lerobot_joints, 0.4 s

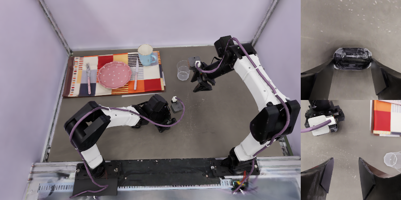R joints 13 92 93 -75 -48 -77, 299 -132 236, -1 77 -63, 99 8 8, 47. L joints -52 98 47 1 11 13, 226 -13 24, 24 -61 -75, -93 -36 0, 67. Camera -179 29 951, 50 3 -87, -1 -100 -5
{"right_j1.pos": 12.7, "right_j2.pos": 92.4, "right_j3.pos": 92.9, "right_j4.pos": -75.0, "right_j5.pos": -48.3, "right_j6.pos": -77.4, "right_grip.pos": 53, "left_j1.pos": -51.5, "left_j2.pos": 97.9, "left_j3.pos": 47.1, "left_j4.pos": 1.1, "left_j5.pos": 11.3, "left_j6.pos": 13.4, "left_grip.pos": 76}

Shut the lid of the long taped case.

{"right_j1.pos": 12.7, "right_j2.pos": 92.2, "right_j3.pos": 92.9, "right_j4.pos": -75.0, "right_j5.pos": -48.3, "right_j6.pos": -77.4, "right_grip.pos": 54, "left_j1.pos": -51.5, "left_j2.pos": 97.9, "left_j3.pos": 47.1, "left_j4.pos": 1.1, "left_j5.pos": 11.3, "left_j6.pos": 13.5, "left_grip.pos": 93}
